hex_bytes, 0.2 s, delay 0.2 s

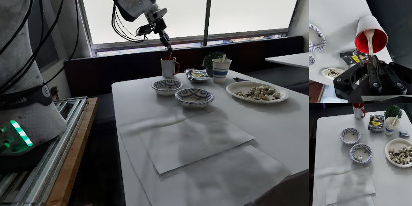R 85 131 908, 44 89 -12, 25 0 97, 10. Camera 287, -3 46 89, 100 6 0

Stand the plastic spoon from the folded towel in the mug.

8048018068017FB7F0FFF
